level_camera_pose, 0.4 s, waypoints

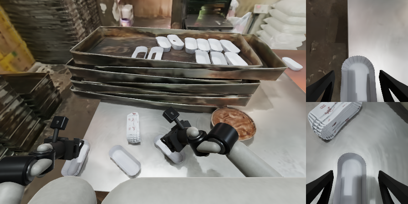R 57 518 330, -50 72 49, 70 1 71, 63. L -311 527 304, 8 72 69, 99 -1 -11, 62. Base. Camera 606, -1 71 71, 100 1 0
R514629333450572549570501571063 L422632326508572569599499489062 B500500500

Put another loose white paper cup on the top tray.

R514633329450572548570500572064 L422634321506572569600500491063
